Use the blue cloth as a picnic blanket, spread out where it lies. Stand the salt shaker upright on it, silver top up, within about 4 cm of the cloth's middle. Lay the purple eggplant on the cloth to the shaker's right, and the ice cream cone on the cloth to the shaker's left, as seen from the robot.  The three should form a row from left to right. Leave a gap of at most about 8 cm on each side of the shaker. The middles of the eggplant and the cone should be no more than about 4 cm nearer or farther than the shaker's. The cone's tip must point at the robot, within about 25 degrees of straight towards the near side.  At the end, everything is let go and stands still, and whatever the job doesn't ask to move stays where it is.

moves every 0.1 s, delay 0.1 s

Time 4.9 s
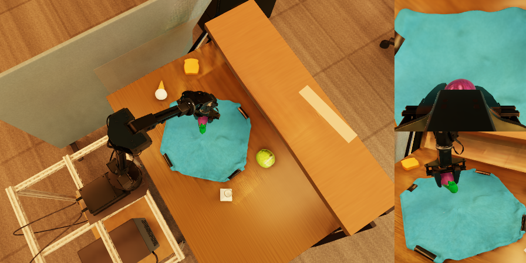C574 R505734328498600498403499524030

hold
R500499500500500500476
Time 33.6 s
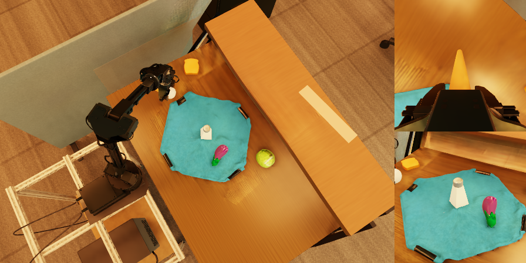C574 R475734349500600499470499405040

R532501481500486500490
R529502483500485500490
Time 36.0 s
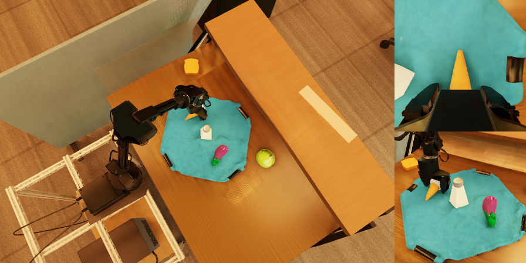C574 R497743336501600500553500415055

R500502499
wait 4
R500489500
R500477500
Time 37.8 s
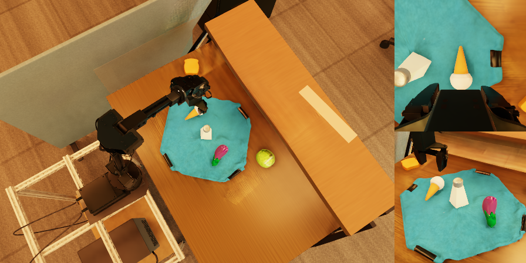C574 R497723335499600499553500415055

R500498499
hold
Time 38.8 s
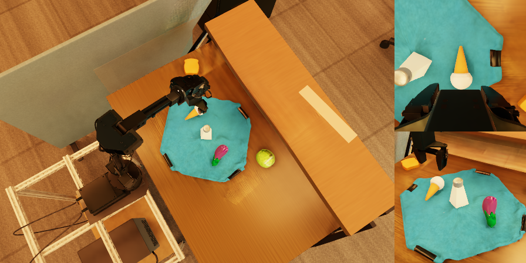C574 R497723335499600499553500415055

hold
hold
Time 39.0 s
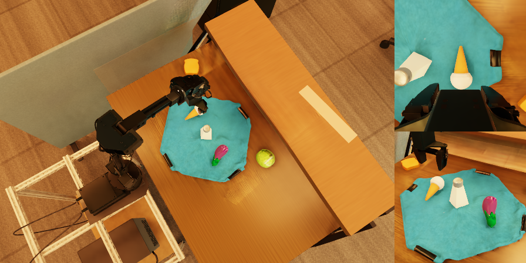C574 R497723335499600499553500415055

hold
hold
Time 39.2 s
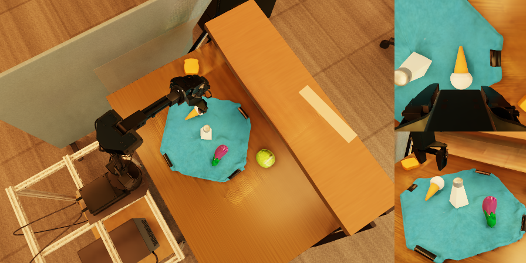C574 R497723335499600499553500415055

done
